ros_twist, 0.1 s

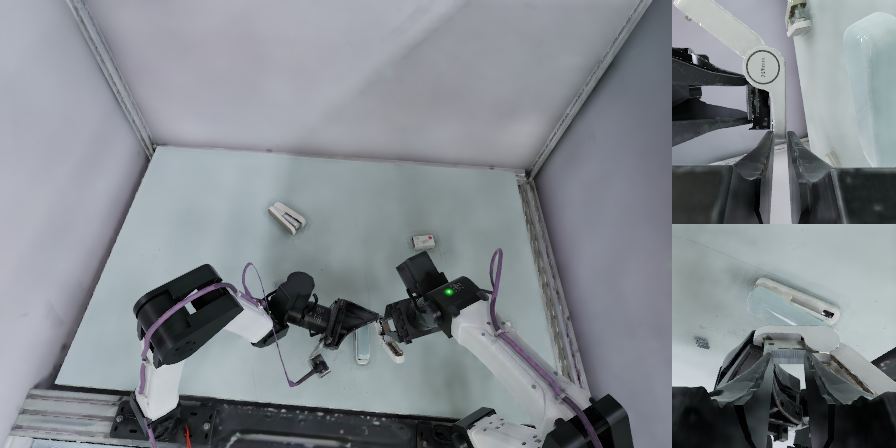R 206 -142 119, 21 11 -97, -91 -35 -24, 24. L 225 -101 95, -19 -96 -20, 17 17 -97, 8. Camera -84 -28 938, 54 2 -84, 7 -100 2

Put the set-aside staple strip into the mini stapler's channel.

right_twist: {linear: {x: 0.005, y: -0.003, z: 0.004}, angular: {x: 0.00, y: 0.00, z: 0.00}}
right_gripper: {position: 0.000}
left_twist: {linear: {x: 0.000, y: 0.000, z: 0.000}, angular: {x: 0.00, y: 0.00, z: 0.00}}
left_gripper: {position: 0.000}
